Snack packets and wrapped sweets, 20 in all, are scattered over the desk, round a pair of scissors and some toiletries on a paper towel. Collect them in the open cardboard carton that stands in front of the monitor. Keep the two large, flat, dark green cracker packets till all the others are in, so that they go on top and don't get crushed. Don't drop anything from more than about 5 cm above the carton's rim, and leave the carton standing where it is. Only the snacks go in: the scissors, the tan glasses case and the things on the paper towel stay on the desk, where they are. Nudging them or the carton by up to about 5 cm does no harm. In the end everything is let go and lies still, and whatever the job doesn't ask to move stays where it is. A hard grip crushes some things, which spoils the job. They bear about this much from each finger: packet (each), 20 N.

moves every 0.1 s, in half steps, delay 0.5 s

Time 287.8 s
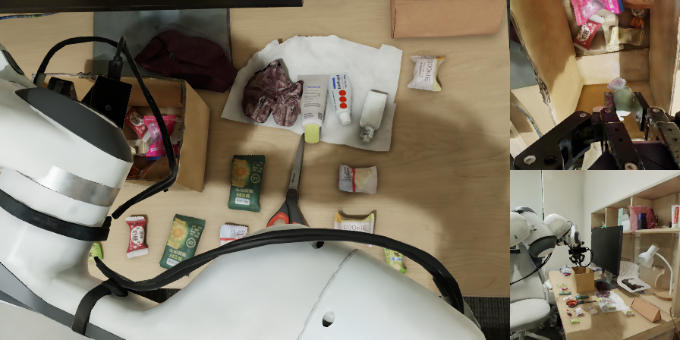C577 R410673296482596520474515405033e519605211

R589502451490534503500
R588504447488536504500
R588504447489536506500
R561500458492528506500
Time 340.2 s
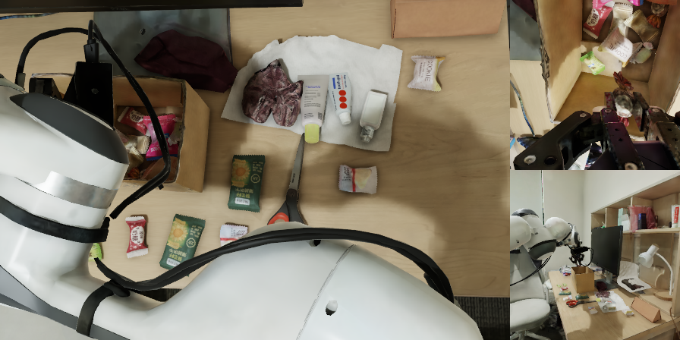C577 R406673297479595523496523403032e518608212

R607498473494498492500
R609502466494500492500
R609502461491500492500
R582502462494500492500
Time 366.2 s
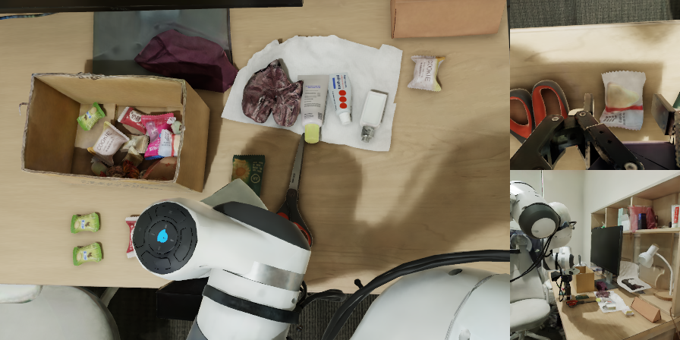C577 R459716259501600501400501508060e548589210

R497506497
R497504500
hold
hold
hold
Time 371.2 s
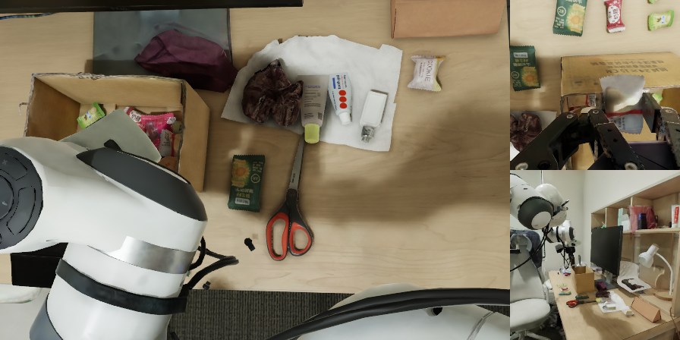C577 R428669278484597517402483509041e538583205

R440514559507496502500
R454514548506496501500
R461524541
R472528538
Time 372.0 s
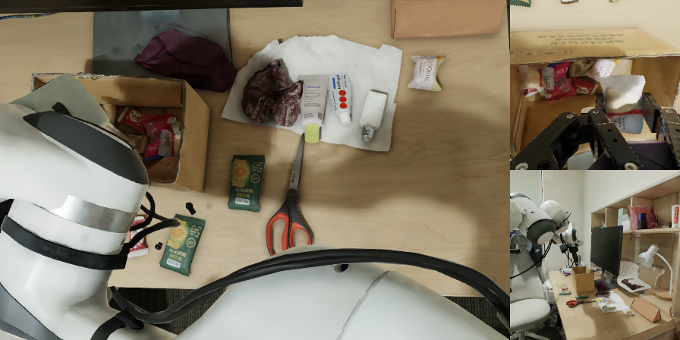C577 R412669290480596521403478508041e524595209

R483524524504496499500
R485524523503496497500
R486526521503496497500
R488520520505496496500
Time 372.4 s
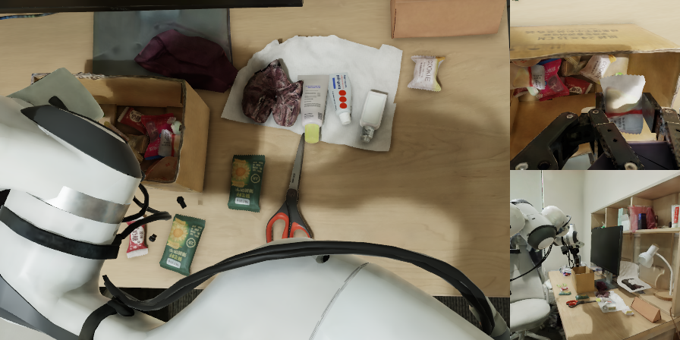C577 R410673293479595521403477508041e521599210

R491516518505496496500
R494512515505496496500
R496510514505494496500
R496508514503494497500
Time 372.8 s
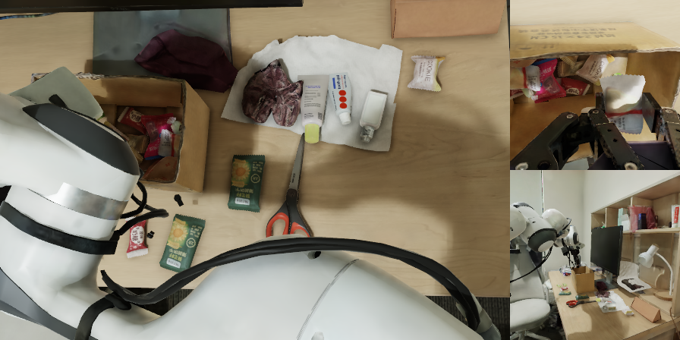C577 R408674294479595521403477508041e519601210

R496508511
R495506507
R497504503
hold
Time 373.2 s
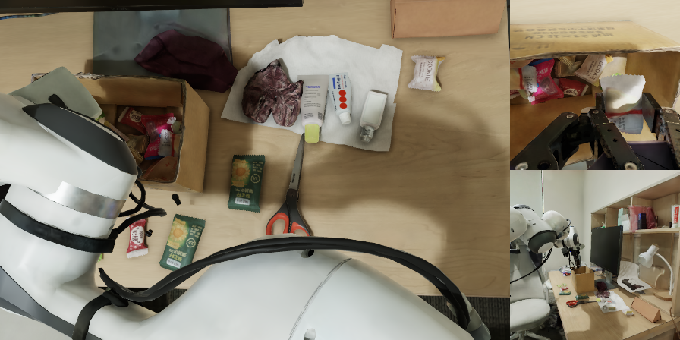C577 R408675295479595522403477508041e518603210

hold
hold
hold
R503500497
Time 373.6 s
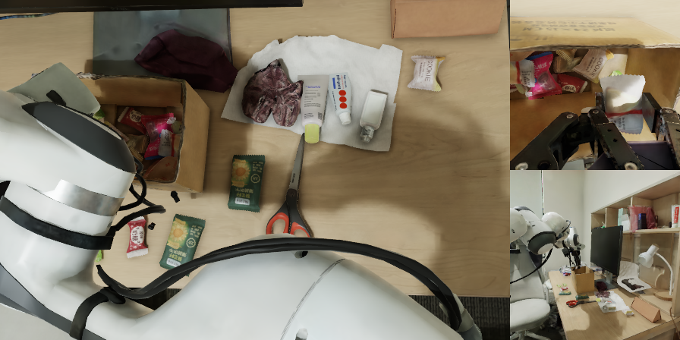C577 R407677296480595523403478505041e516604210

R503500497
R503500497
R503500497
R503500497
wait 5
R500500497
R499500496
R499500496
R500498497500500500527
R500498497500500500528
R496486480500498497525
R492474465499496496515
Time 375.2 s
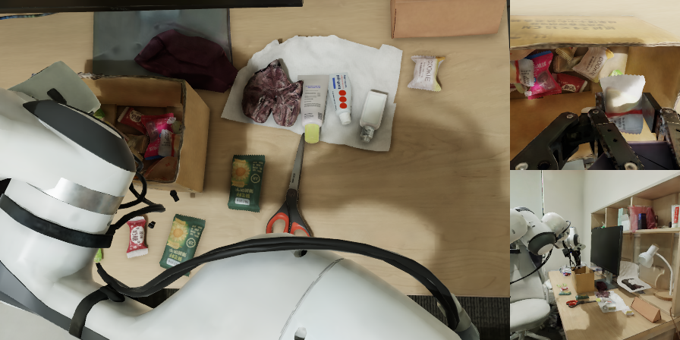C577 R407677296480595522403478505041e516604210

R487466439495492491506
R486462422493490488500
R489470439496492488500
R489484435496490488500
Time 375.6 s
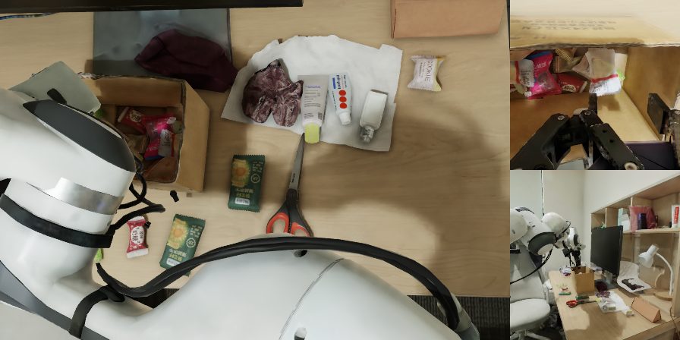C577 R407677296479595522403478505062e516604209

R486498429494488487500
R490506436496490488500
R488524438496488488500
R488538440494488487500
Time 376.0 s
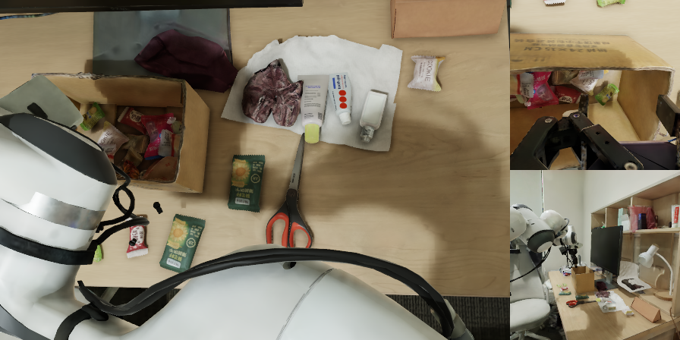C577 R404672286483597517402482501069e515601208

R489558442492486486500
R486572447490486488500
R484584454491486489500
R486566473494490492500
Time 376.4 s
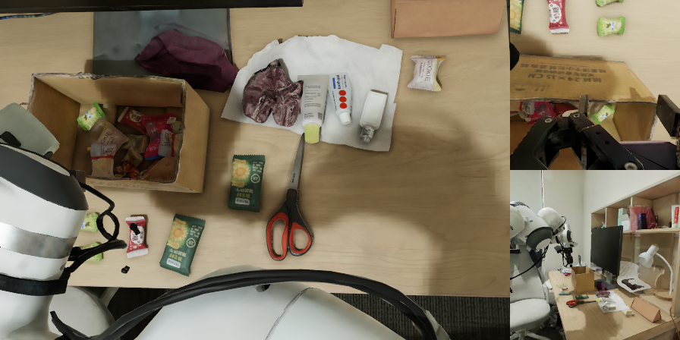C577 R402674277487598513401487497069e514599207

R484566474494490492500
R484564474494490492500
R483566475494490492500
R479558481495492494500
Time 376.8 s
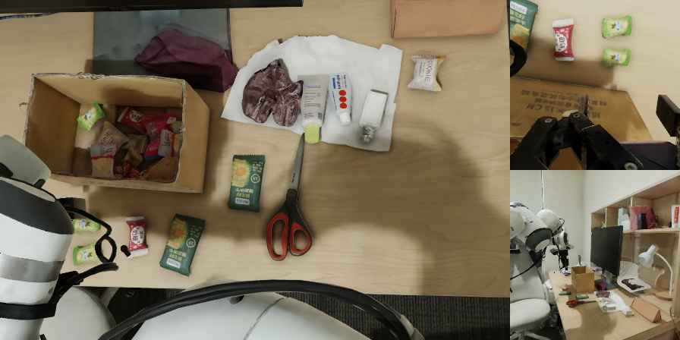C577 R401684266494600507401494489069e511601206

R479552486496494495500
R481544492497496497500
R482536497
R484532500500498497500
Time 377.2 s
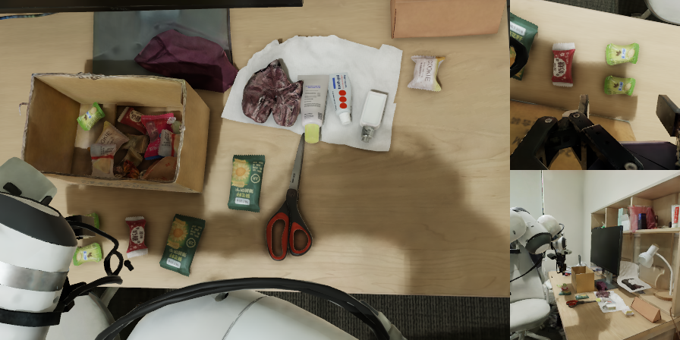C577 R401692261497600503401498485069e509605206

R484528503
R485520507
R485518507
R485518507
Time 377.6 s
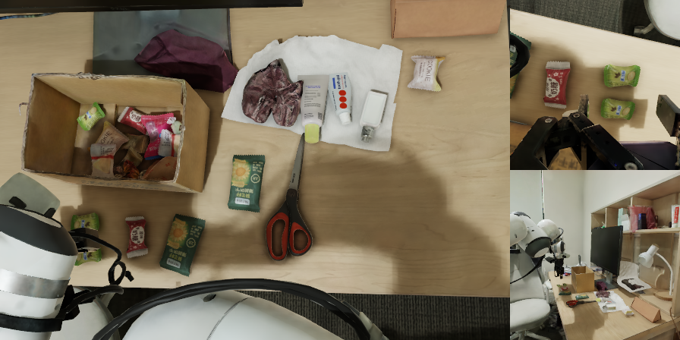C577 R399699256500600499402499482069e506609206

R485520507
R485524507
R486520508
R486516511
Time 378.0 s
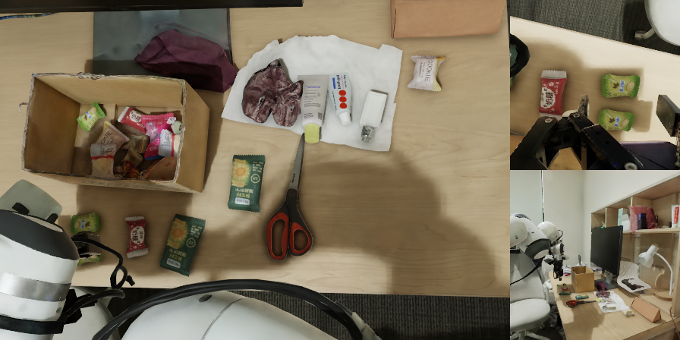C577 R399702255500600498402500481069e505610206

R486510514
R484508515
R484508515
R486508514
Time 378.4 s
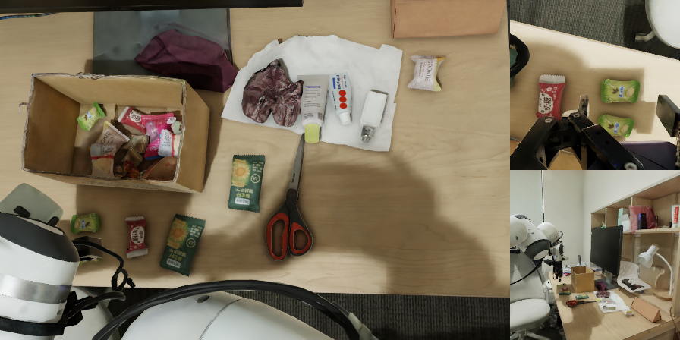C577 R399704253501600498402501480069e505611206

R486506511
R489506509
R494502505
hold
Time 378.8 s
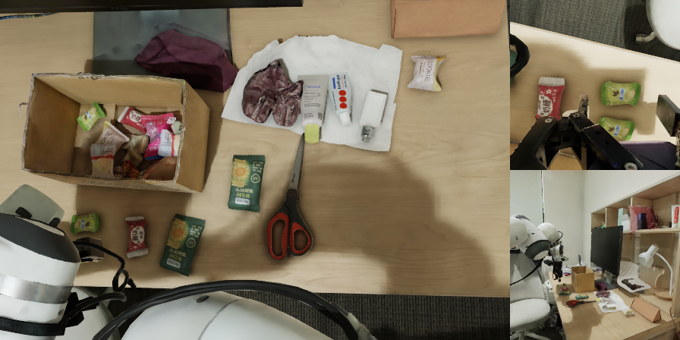C577 R399705254501600498402501480069e504611205

hold
hold
hold
hold
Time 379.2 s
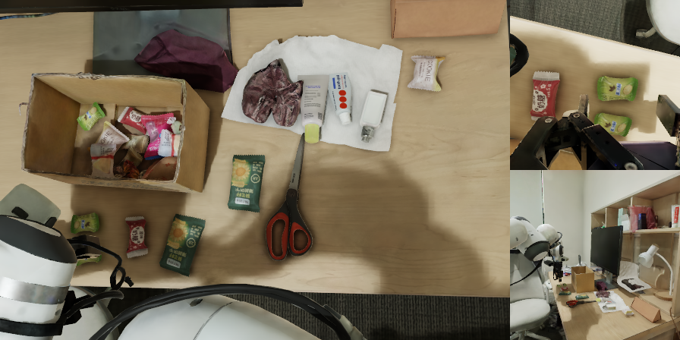C577 R397706255501600500402501480069e503613205

R497518500498500501500
R494534502500498503500
R493540503
R494544502
R494540502
R494532502
R494526502
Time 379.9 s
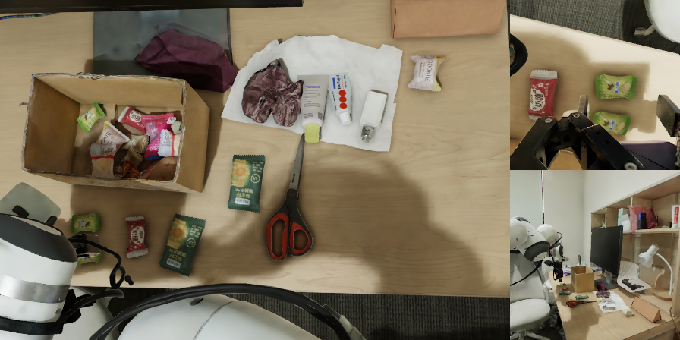C577 R397707255500600500402500481069e503614205

R496520501
R498518501
R501518502
R503514500
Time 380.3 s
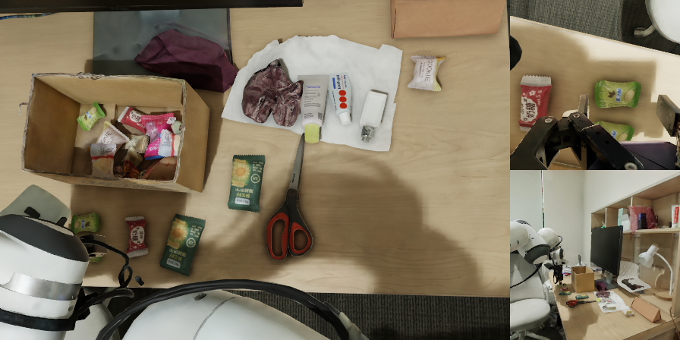C577 R396713255499600500402499481069e502617205

R507512499499498498500
R506508498
R504504499
R503502497
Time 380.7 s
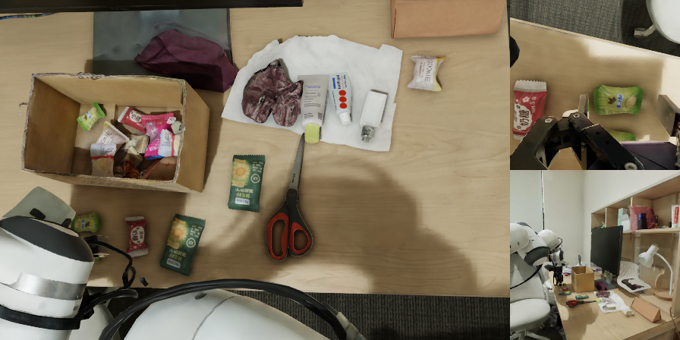C577 R396716255499600500402499481069e502619205

hold
hold
hold
hold
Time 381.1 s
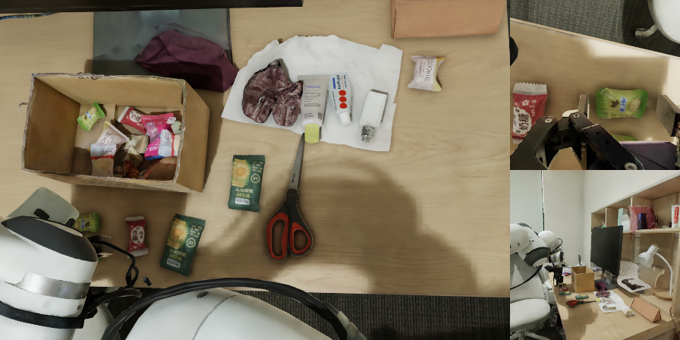C577 R397717255500600500402499481069e502619205

hold
R502502499499498498479
R502502499499498498479
R503502500499498498482
R503500500499498498492
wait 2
R501486502
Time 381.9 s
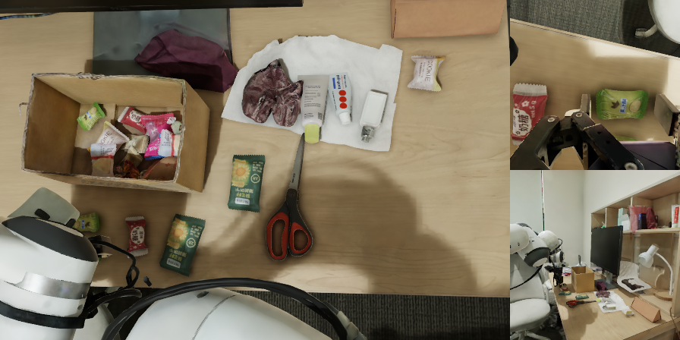C577 R397717255500600500402500481055e502619205

R501474502
R502446509501500502500
R503420513
R510386525507500505500
